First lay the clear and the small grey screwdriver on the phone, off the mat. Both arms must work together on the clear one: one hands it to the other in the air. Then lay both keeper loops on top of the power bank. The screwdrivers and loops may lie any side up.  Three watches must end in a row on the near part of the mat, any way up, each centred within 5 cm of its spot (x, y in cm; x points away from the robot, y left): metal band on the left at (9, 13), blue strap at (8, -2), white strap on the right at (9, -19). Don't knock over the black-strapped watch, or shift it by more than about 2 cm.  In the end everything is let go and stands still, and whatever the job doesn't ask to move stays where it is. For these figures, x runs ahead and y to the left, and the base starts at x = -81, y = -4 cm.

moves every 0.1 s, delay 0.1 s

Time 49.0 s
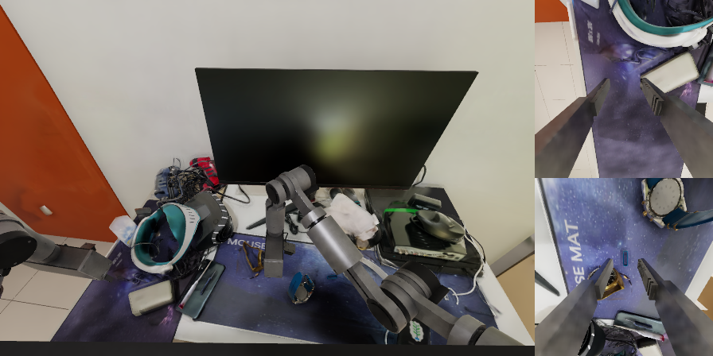C543 R502668335501600499495499400032e550608289 L388656320502599517599501486040e370628262 E500541

hold
R498506500
R496511500
R497511500500499500500
R498512500
R498513500
R498514500
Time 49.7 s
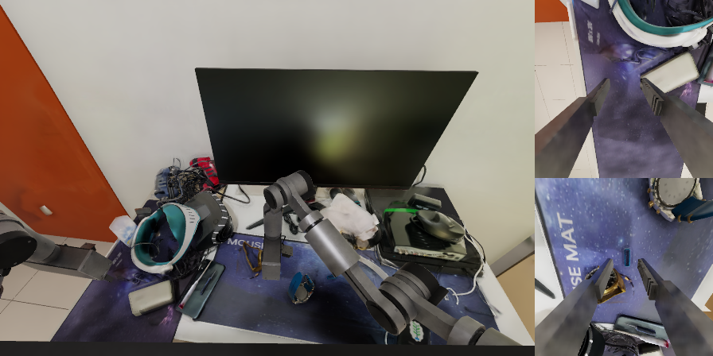C543 R501673335501600500495500400032e549609289 L388656320502599517599501486040e370628262 E500541

R498514500500499500500
R499510500
R499510500
R499513499
R500509499
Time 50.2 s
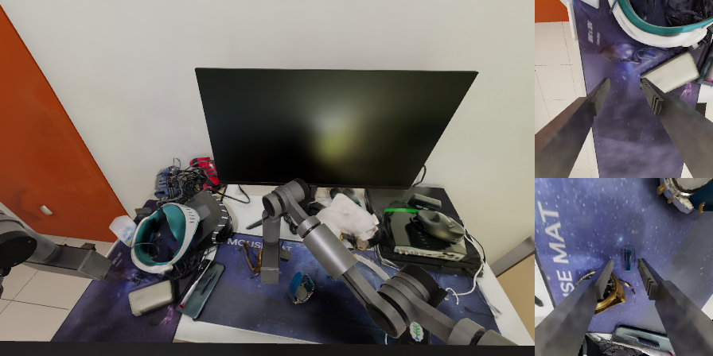C543 R500680335501600500496500400032e549609288 L388656320502599517599501486040e370628262 E500541

R501503500
hold
R500500500500500500468
R500500500500500500468
R500501500500500500478
